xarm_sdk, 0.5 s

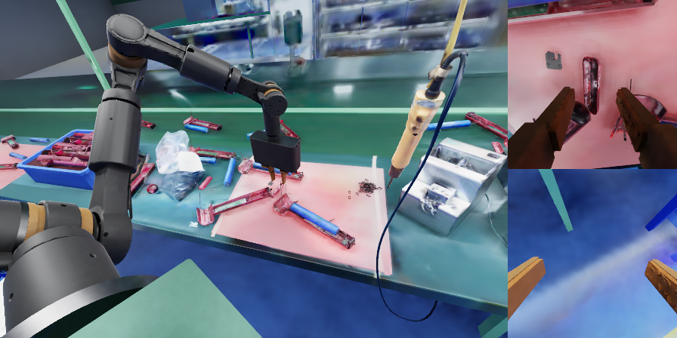R 571 -438 -231, 66 -3 -75, -4 -100 1, 72. L 532 443 56, 0 0 -100, 19 -98 0, 30. Base. Head 46 42. Camera 127 39 554, 49 62 -61, 70 -70 -15
right.set_servo_cartesian([570.9, -438.4, -231.4, 179.6, -41.5, -2.2])
right.set_gripper_position(850)
left.set_servo_cartesian([531.7, 442.9, 56.4, -179.9, 0.0, 11.1])
left.set_gripper_position(352)
base.move(0.0, 0.0, 0.0)
head.move(46.3, 41.9)

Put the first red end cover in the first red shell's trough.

right.set_servo_cartesian([570.7, -438.5, -231.7, 179.6, -41.4, -2.2])
left.set_servo_cartesian([532.8, 444.8, 27.2, -180.4, -0.4, 10.6])
left.set_gripper_position(413)
